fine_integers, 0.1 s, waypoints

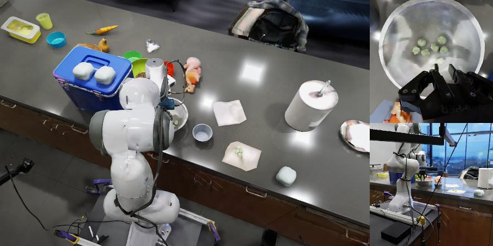R 504 141 67, -3 -2 -100, -31 95 -1, 32. Camera -138 -203 1141, 49 16 -86, 32 -95 0
50364,14066,6727,4925,-30713,192,3201

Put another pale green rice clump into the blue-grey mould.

50581,13946,6840,4788,-31057,-22,3227
